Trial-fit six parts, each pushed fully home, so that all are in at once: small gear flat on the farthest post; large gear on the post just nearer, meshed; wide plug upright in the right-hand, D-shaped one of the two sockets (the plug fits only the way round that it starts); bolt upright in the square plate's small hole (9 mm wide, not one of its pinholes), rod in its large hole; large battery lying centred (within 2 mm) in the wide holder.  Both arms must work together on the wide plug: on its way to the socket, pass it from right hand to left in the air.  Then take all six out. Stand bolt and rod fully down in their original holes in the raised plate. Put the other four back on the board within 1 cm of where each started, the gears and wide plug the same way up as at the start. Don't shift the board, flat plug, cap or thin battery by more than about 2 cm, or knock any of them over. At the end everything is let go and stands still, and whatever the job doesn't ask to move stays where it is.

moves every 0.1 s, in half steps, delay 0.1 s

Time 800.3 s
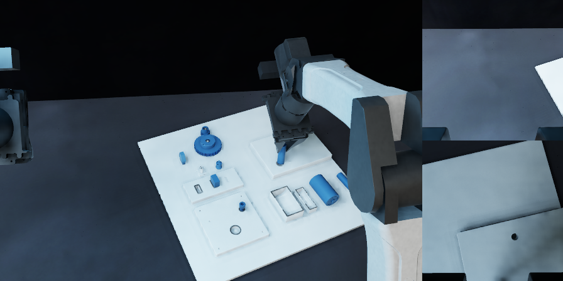C546 R539665402492591540598501519013 L430623361495569573600499508023

R499486497
R499488502
R498488506
R498488511
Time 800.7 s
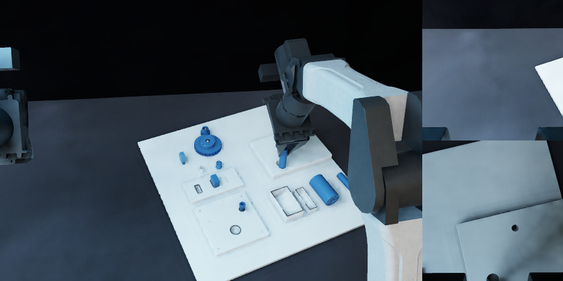C546 R540665400492593537598501519013 L430623361495569573600499508023

R497488512
R497488512
R497490512
R497492512
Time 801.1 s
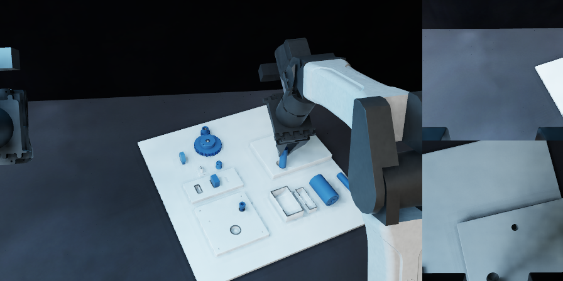C546 R540664400492592537598501519013 L430623361495569573600499508023

R497494512
R498496511
R499496512
R499496512
R499496512
R500496510
R499496509
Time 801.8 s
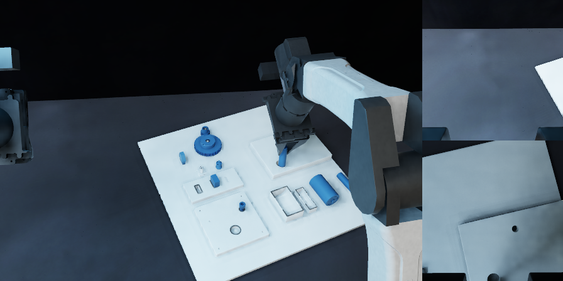C546 R540664400492592538598501519013 L430623361495569573600499508023

R500498507
R499498504
hold
hold
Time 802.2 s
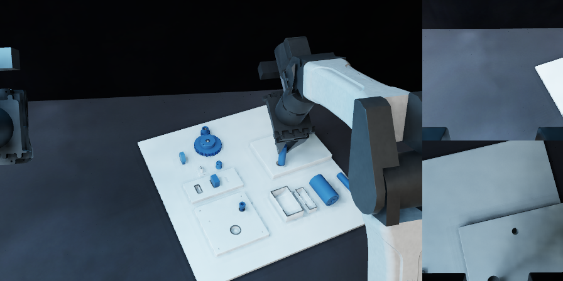C546 R539663401492592539598501519013 L430623361495569573600499508023

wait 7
R501506498
R501512498
R501516498
R501522498
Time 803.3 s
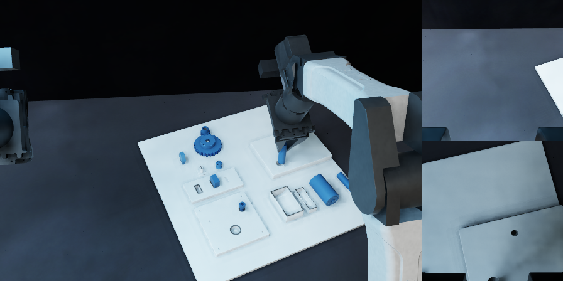C546 R539663401492591540598501519013 L430623361495569573600499508023

R501524498
R501526496
R501528496494500498490
R501528496491500499490
